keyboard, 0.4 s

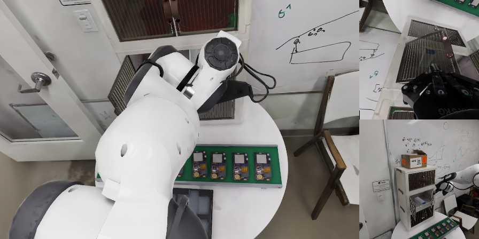R -2 667 589, -6 81 58, -98 6 -18, 0. Camera 1166, -13 84 53, 99 15 0

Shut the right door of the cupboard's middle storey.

> a31 r1 w60 e7 j2 x1
